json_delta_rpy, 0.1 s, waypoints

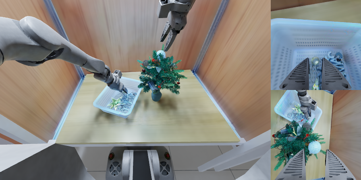R 497 -134 428, 31 14 -94, 93 14 33, 67. L 523 126 25, 40 -27 -88, -37 -92 11, 43. Base. Head 0 45. Camera -115 27 679, 71 0 -71, 0 -100 -1

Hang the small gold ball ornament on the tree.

{"right": {"position": {"x": 0.2, "y": -0.4, "z": -0.5}, "rotation": {"roll": 0.4, "pitch": -0.4, "yaw": 0.0}, "grip": 0.58}, "left": {"position": {"x": -0.4, "y": -1.1, "z": -0.3}, "rotation": {"roll": -0.6, "pitch": 0.3, "yaw": -0.1}, "grip": 0.15}, "base": {"forward": -0.2, "left": 0.1, "turn_left": 0.0}, "head": {"pan": 0.0, "tilt": -0.4}}
